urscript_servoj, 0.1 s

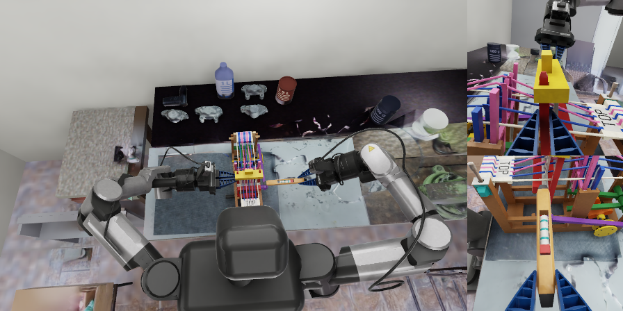R joints -76 -108 77 -101 28 -71 -2, 306 -259 174, -1 71 -71, 100 1 0, 20. L joints 83 153 57 -107 51 -57 56, 327 -10 185, 1 -100 0, -99 -1 17, 10. Camera 21 -1 1133, 39 -1 -92, -6 -100 -2
servoj([-1.3206, -1.8873, 1.3407, -1.7710, 0.4861, -1.2365, -0.0305]) # right
rq_move(205) # right
servoj([1.4546, 2.6718, 1.0001, -1.8599, 0.8817, -0.9883, 0.9819]) # left
rq_move(230) # left

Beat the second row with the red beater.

rq_move(255) # right
servoj([1.4524, 2.6963, 0.9929, -1.8121, 0.8839, -1.0139, 0.9196]) # left
rq_move(255) # left
